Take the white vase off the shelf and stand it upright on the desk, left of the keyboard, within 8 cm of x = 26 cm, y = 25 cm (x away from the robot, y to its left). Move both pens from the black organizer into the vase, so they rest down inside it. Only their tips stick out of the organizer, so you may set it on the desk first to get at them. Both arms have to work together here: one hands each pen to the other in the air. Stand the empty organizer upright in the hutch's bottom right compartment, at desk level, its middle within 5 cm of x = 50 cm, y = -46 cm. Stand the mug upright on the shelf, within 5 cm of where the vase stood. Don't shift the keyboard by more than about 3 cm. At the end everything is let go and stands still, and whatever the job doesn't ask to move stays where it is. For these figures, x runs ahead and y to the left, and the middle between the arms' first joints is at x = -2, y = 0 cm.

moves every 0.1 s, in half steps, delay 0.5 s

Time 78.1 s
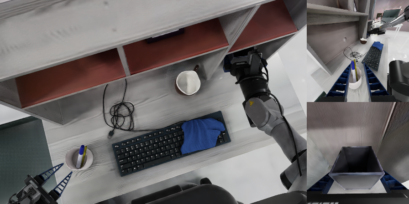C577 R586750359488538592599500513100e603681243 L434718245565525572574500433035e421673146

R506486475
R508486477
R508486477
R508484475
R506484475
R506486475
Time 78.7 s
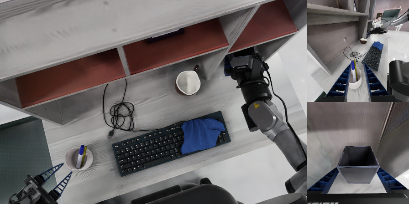C577 R586747353488538592599500513100e606681237 L434718245565525572574500433035e421673146

R504486474
R504488474
R504486476
R504486476
R504484476
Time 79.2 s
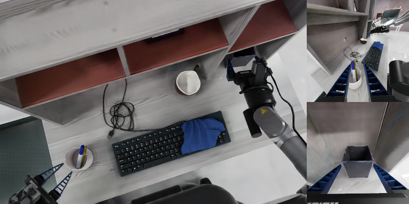C577 R587744347488537592599500513100e612678232 L434718245565525572574500433035e421673146

R504484474
R506482477
R505486483
R504482484500500500460
R504478484500500500460
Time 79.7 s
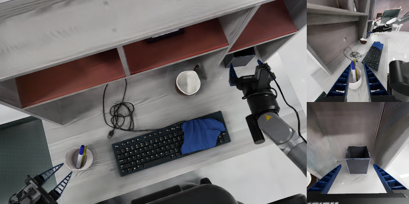C577 R588740341488537592599500513100e616673227 L434718245565525572574500433035e421673146

R504474484500500500460
R505476483500500500460
R505476483500500500472
R504484490500500500488
R502494498
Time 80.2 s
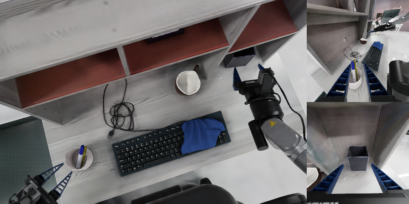C577 R588736336488538592599500513077e620669224 L434718245565525572574500433035e421673146

hold
hold
hold
hold
hold
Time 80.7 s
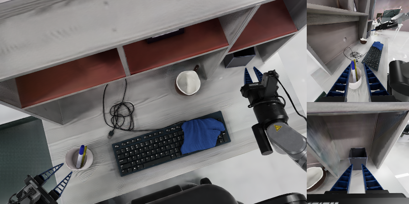C577 R589731333488538592599500513027e623665223 L434718245565525572574500433035e421673146

hold
R466514497498492500500e493512505
R379544487494474499500e474538522
R272568471490450500500e451562545
R208560453492434501500e434570563
R219532444498434502500e433558565
R305508455502452502500e450536547
R418500481502480502500e478514523
R484500498
hold
